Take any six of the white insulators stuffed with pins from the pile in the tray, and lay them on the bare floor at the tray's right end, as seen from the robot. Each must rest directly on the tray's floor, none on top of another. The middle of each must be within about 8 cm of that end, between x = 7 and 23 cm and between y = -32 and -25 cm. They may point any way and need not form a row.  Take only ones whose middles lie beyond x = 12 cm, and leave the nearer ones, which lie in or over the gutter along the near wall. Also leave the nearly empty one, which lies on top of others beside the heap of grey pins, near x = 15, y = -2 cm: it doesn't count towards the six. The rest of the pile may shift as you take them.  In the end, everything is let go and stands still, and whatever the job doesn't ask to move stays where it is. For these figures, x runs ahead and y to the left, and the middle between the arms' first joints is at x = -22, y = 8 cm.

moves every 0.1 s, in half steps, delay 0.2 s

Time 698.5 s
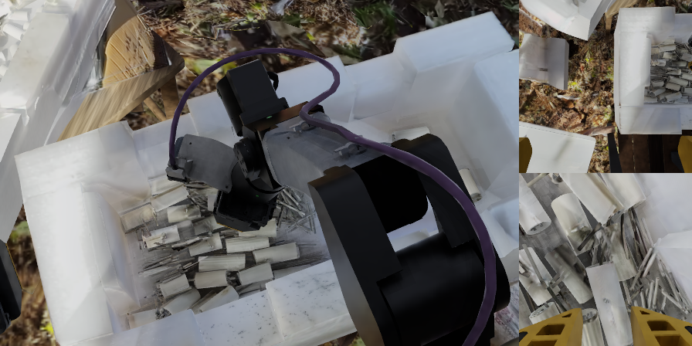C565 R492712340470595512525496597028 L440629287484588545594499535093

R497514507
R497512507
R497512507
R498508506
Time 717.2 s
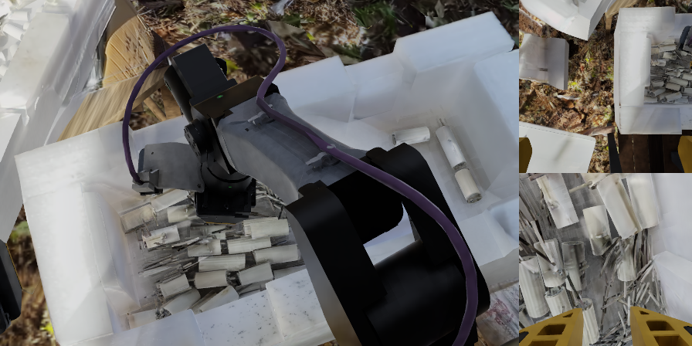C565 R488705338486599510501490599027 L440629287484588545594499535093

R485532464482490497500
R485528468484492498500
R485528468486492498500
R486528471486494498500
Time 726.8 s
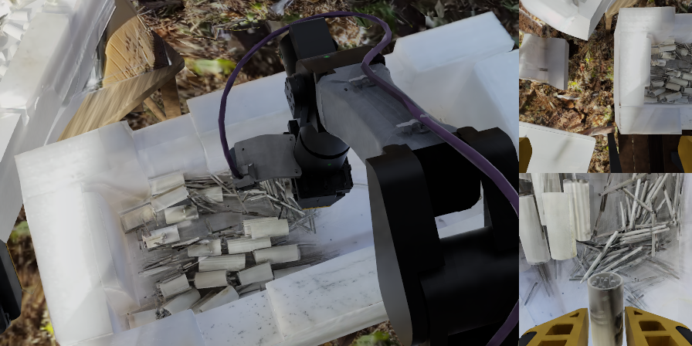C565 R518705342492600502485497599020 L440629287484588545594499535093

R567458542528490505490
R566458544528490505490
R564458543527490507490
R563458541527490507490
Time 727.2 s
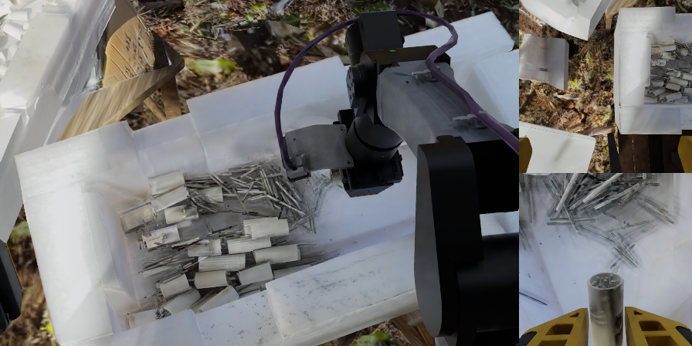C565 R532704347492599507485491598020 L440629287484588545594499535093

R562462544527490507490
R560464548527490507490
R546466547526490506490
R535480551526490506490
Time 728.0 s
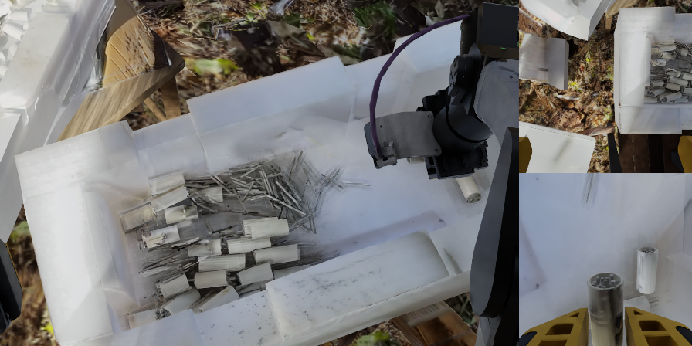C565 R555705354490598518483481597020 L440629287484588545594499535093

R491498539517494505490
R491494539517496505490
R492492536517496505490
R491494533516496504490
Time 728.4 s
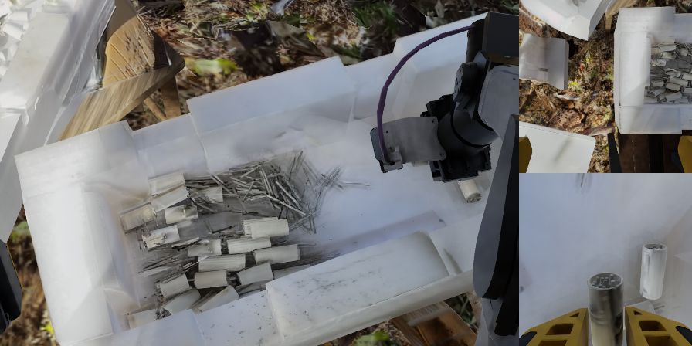C565 R557710355490598519482480596020 L440629287484588545594499535093

R490494530513496505490
R489498528513498505490
R490494526513498505490
R489486528513498505490
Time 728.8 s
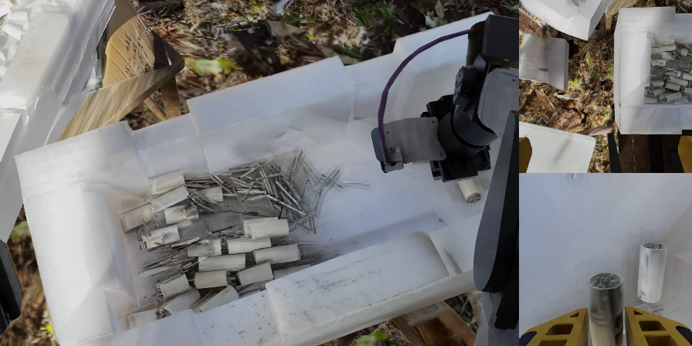C565 R558712357490597520481478596020 L440629287484588545594499535093

R488484523513498505490
R487484523511498504490
R487482523511498504490
R487482521511498504490
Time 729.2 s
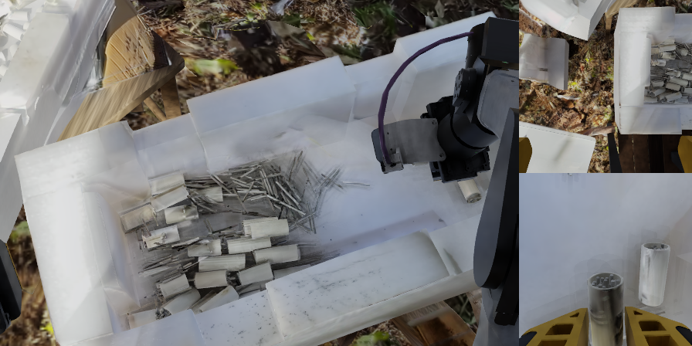C565 R558713357490597521482478596020 L440629287484588545594499535093

R488484519511498504490
R490484515507498503490
R492486510506498502490
R495488507
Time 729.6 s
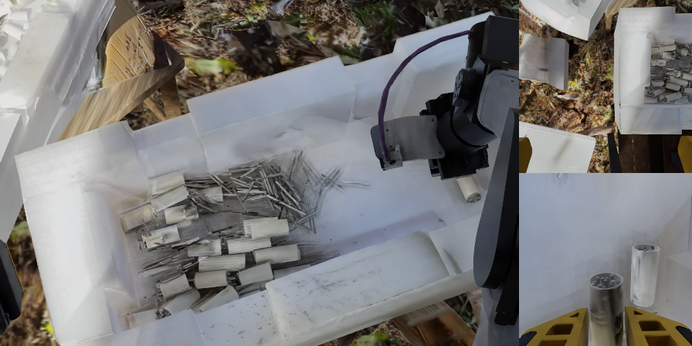C565 R557713359488596523482475595020 L440629287484588545594499535093

R498488506
R500490504
R500490504
R500490504
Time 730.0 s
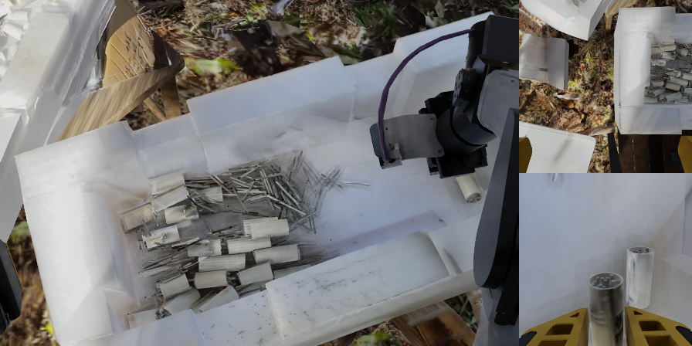C565 R557713359487596524482474595020 L440629287484588545594499535093

R500490504
R500490504
R500490504
R500490504
R501492503
R499494502
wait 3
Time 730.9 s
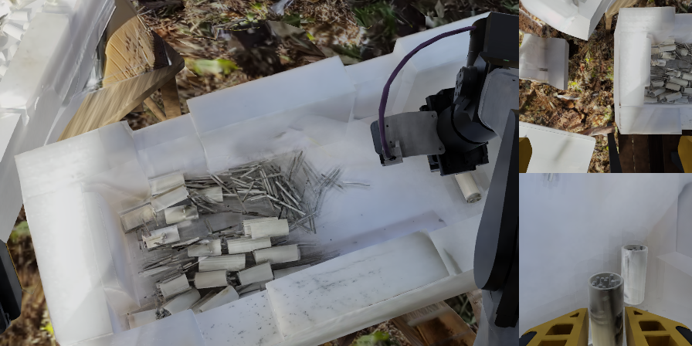C565 R557712360487596525482473594020 L440629287484588545594499535093

hold
R500510500
R500518500
R500526500
R500532500
R500536496
R499544491
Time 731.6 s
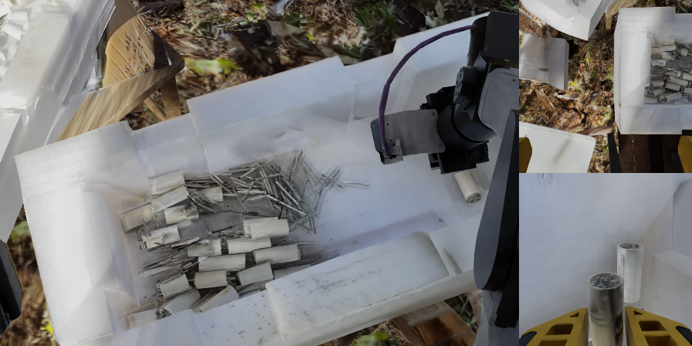C565 R557711361487595527481471594020 L440629287484588545594499535093

R498550488494500500490
R498552484491500501490
R497556481489500500490
R496562477488500502490
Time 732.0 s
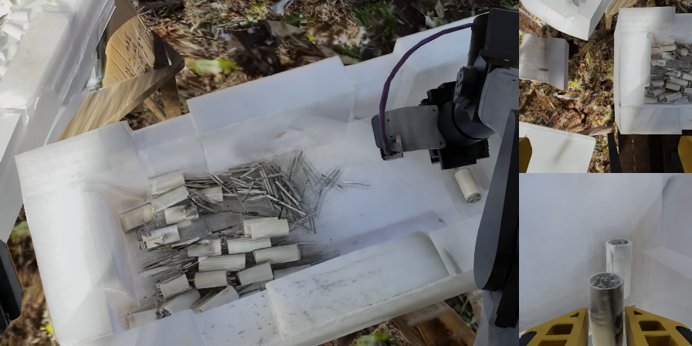C565 R557711363488595530481468593020 L440629287484588545594499535093

R496562477487500501490
R495562474487500501490
R494562472484500502490
R494560472486500503490
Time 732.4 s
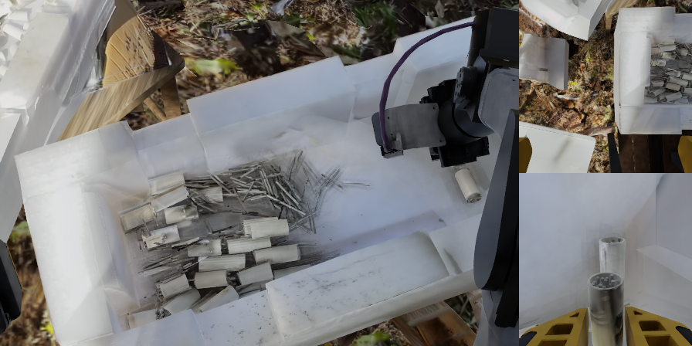C565 R558711364488594531481467592020 L440629287484588545594499535093

R494560472486500503490
R494560472487500501490
R494552472487500501490
R497534480491500501490
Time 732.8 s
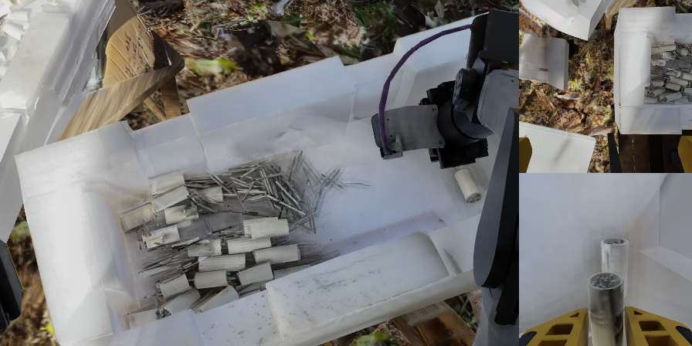C565 R557713363488595530481468593020 L440629287484588545594499535093

R500510494
hold
hold
hold
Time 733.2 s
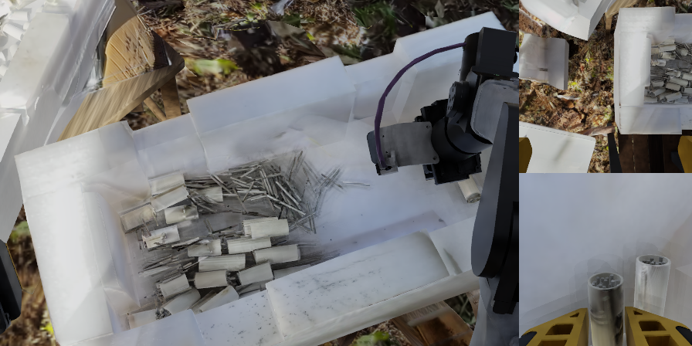C565 R557718360487596526481472594020 L440629287484588545594499535093

R501498498498500499514
R503498499498500499508
hold
hold
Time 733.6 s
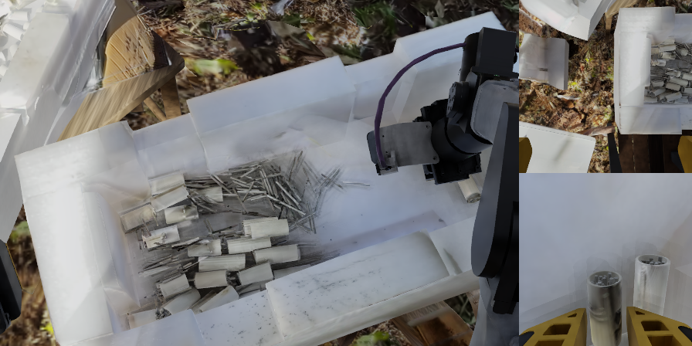C565 R557718360487596526481472594026 L440629287484588545594499535093

hold
hold
R501498503
R501496503
R501496503
R503496503
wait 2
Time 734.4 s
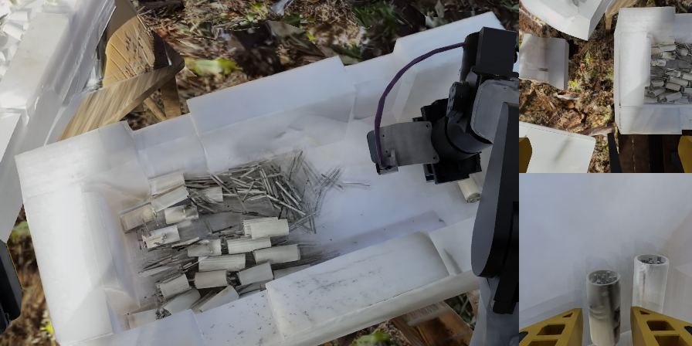C565 R557718361487596526481472594028 L440629287484588545594499535093

R500502496
R500502496
R500502496
R500502496
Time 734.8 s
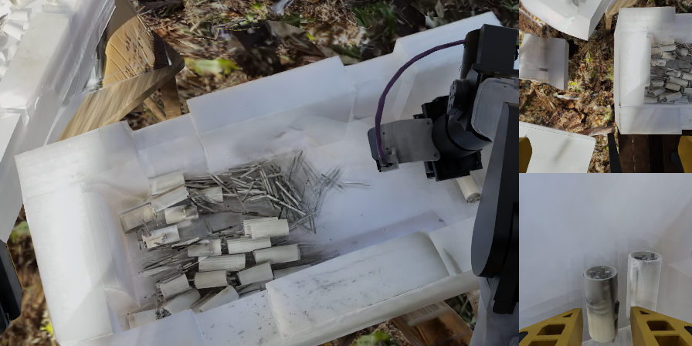C565 R557718361488596527481471594028 L440629287484588545594499535093

R499502497
hold
hold
R501492503503500499500
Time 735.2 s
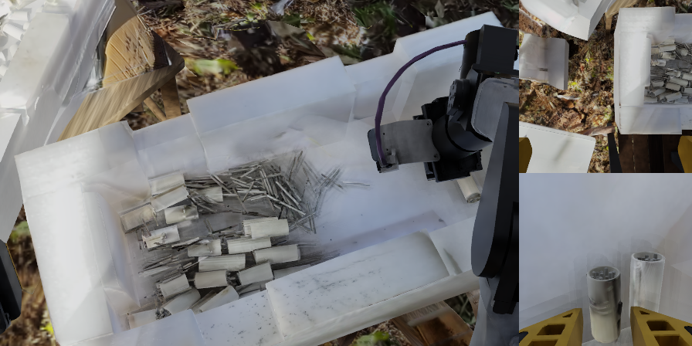C565 R557718361488596526481472594028 L440629287484588545594499535093

R501484507504500500500
R502474505
R501466503
R500450500
R498434499
R483414493503502499500
R467400487501502498500
R443408477496502499500
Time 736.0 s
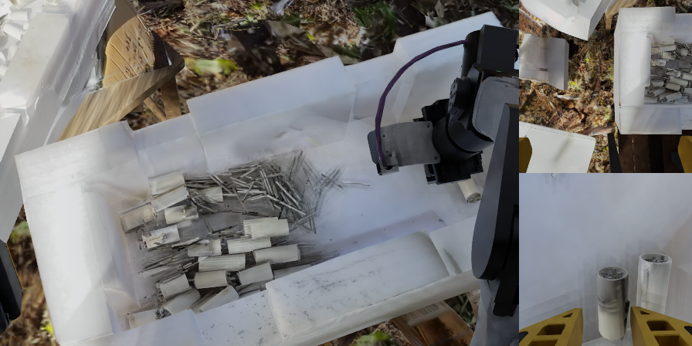C565 R557716359487596523481474595028 L440629287484588545594499535093

R427424468494504500500
R429442463491506501500
R428460458491510501500
R430472454488512502500
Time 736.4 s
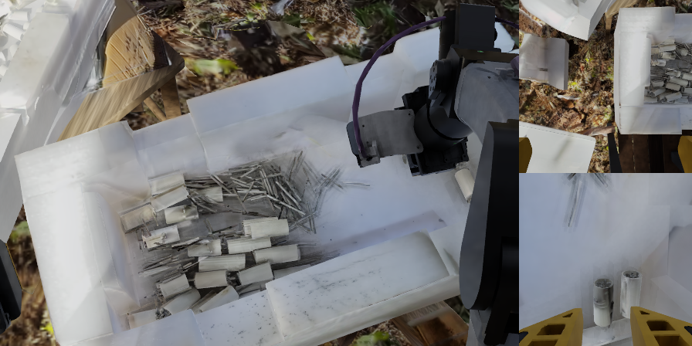C565 R547706356488597521478477595028 L440629287484588545594499535093

R423478450488512502500
R447482459491510501500
R447482459491512501500
R443480460491512501500
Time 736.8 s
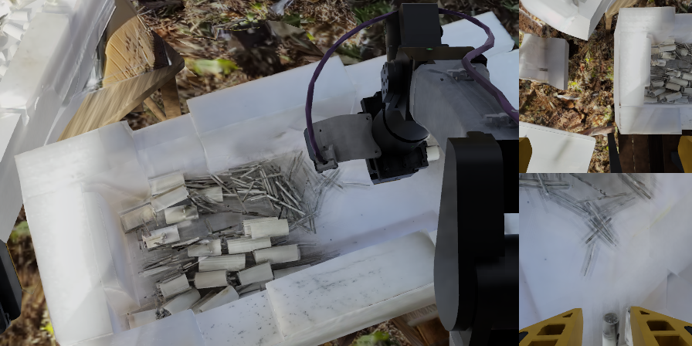C565 R535704351487598515478483596028 L440629287484588545594499535093

R430480454489512500500
R443480460493510501500
R445480460493512501500
R445480460491512501500
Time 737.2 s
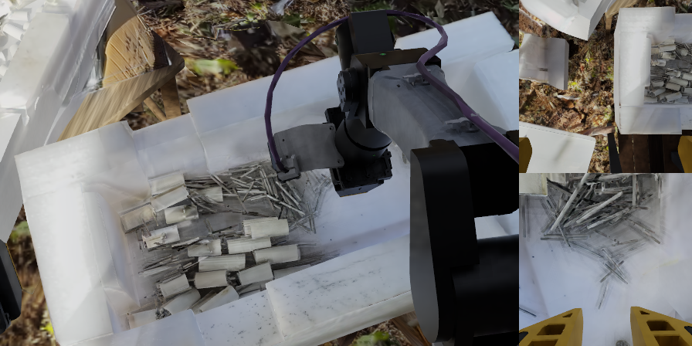C565 R524704347488599509479488597028 L440629287484588545594499535093

R434478456491512501500
R444478462493510501500
R444478467493510501500
R441478470493512501500
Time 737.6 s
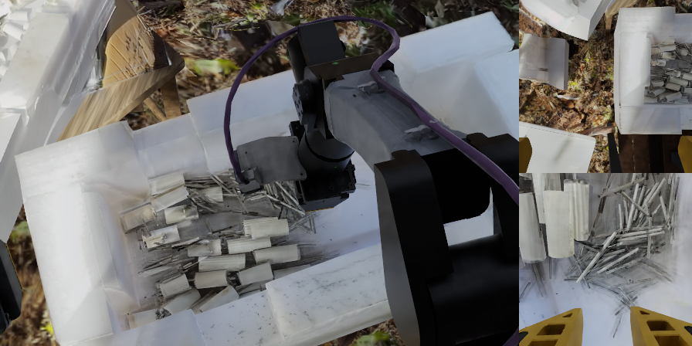C565 R514704341488599504480494598028 L440629287484588545594499535093

R429476467491512501500
R441480474495510502500
R440488472490510503500
R441498465487512501500
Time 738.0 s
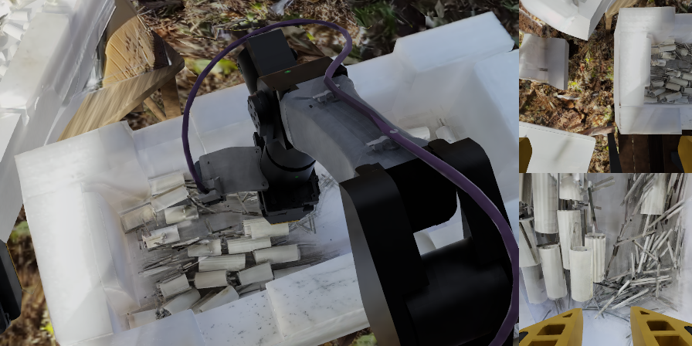C565 R504703337489599501480497598028 L440629287484588545594499535093

R436500467487512501500
R433516464484510502500
R444528467482510501500
R457530474484512502500
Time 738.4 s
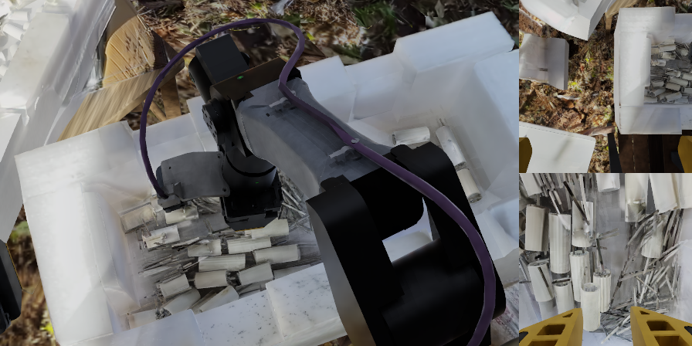C565 R494701334489599499481499598028 L440629287484588545594499535093

R471520482488510504500
R476518484490508504500
R480520490491508505500
R482524491491506505500
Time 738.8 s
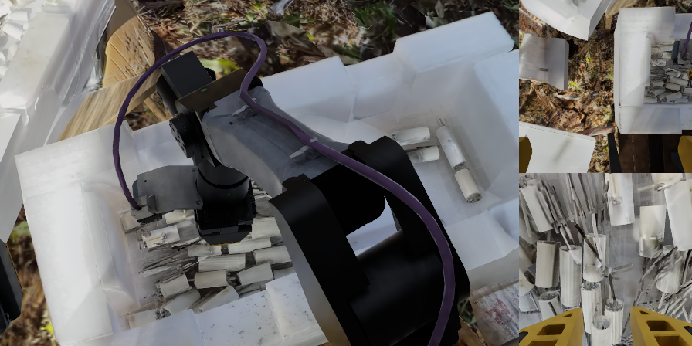C565 R488706331491599494483505599028 L440629287484588545594499535093

R482526491493506506500
R481520494495504507500
R480518496497504507500
R480522496499504508500
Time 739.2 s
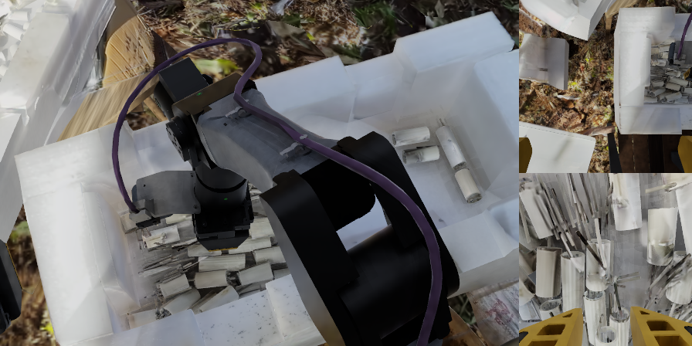C565 R488709330492599491485508599028 L440629287484588545594499535093

R479524498501504509500
R481520499501504509500
R484518496500504506500
R489518491498504506500
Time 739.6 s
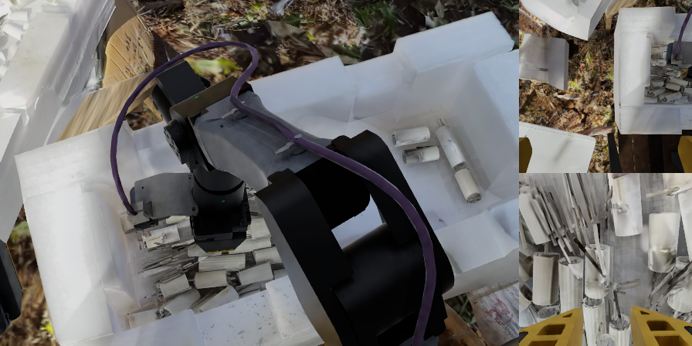C565 R487710330491599491485508599028 L440629287484588545594499535093

R489516491496504505500
R489516491496504505500
R490516492496504505500
R490512492498504506500
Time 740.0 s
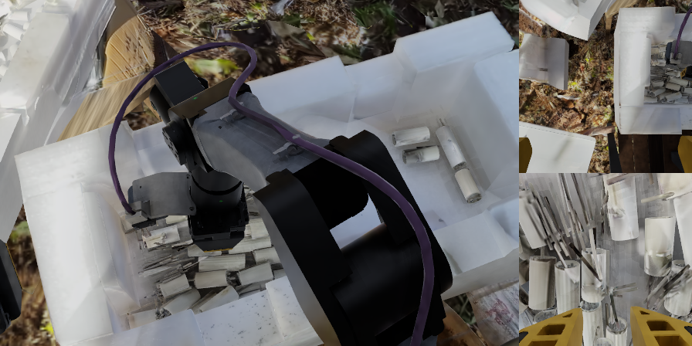C565 R486710330491599491485507599028 L440629287484588545594499535093

R493508495
R494504498
R497500501
hold
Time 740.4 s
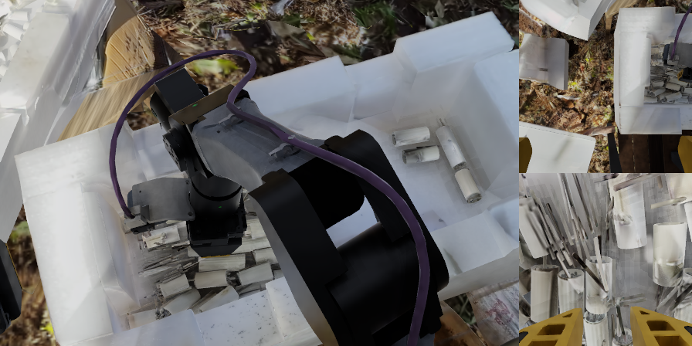C565 R485712329489599490487508599028 L440629287484588545594499535093

hold
hold
hold
hold
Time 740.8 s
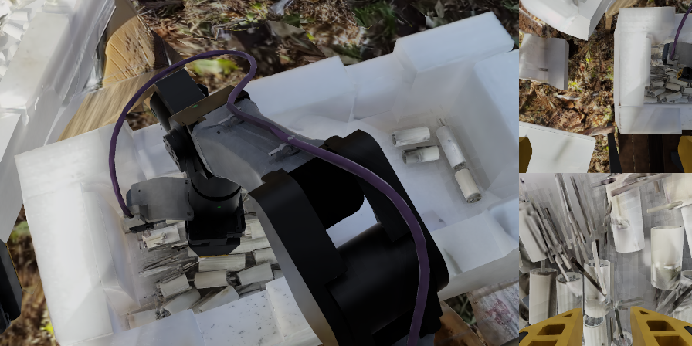C565 R485713329488599490487508599028 L440629287484588545594499535093

R498502499
R496508499500502500500
R496508499
R497512497
R497514497500504500500
R497514497
R496510499
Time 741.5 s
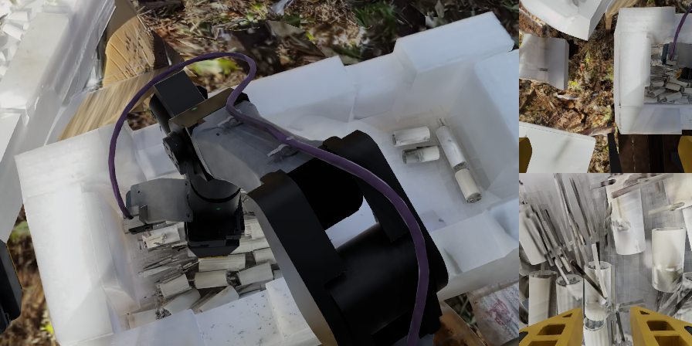C565 R485713329488599491488508599028 L440629287484588545594499535093

R496506500
R497506501
R498506499
R498506499
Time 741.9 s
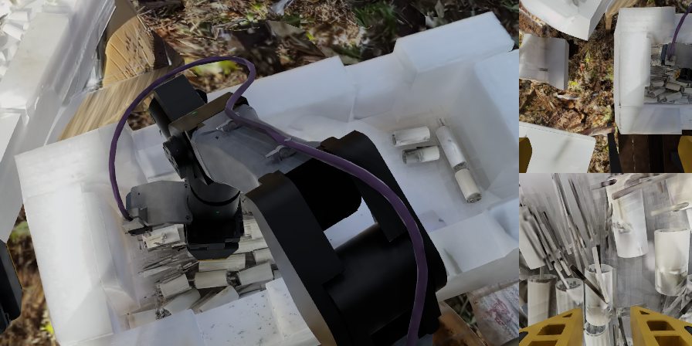C565 R485714328487599491489508599028 L440629287484588545594499535093

R498504499
hold
hold
hold
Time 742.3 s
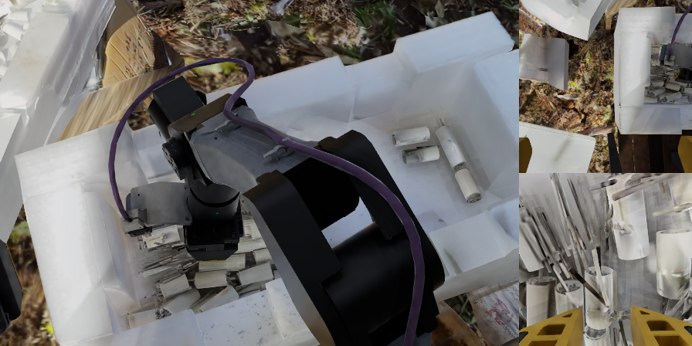C565 R484715328488599491489508599028 L440629287484588545594499535093

hold
R499504502
R499510504
R499510504
R500512506
R499512508
R500510511
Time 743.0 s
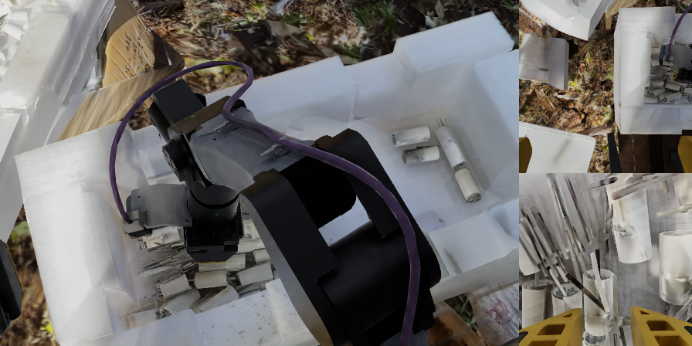C565 R484716328488599490489508599028 L440629287484588545594499535093

R498512514
R500512517
R500512517
R501508513
